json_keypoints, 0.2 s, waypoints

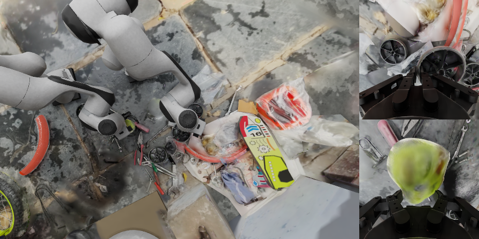R 280 78 107, -23 -8 -97, 27 -96 2, 63. L 418 417 166, -1 -1 -100, 78 -63 0, 8. Camera 467 375 1170, -8 2 -100, 29 96 0
{"right": {"points": [307.3, 87.5, 223.6, 268.7, 117.4, 106.5, 290.6, 37.8, 108.0]}, "left": {"points": [419.0, 417.8, 285.6, 428.9, 408.1, 165.6, 407.2, 425.7, 165.6]}}

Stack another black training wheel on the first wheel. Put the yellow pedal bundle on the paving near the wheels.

{"right": {"points": [309.4, -9.8, 235.5, 277.6, 2.7, 118.5, 288.8, -38.3, 118.8]}, "left": {"points": [377.9, 330.7, 294.4, 384.4, 323.7, 174.4, 370.3, 338.1, 174.5]}}
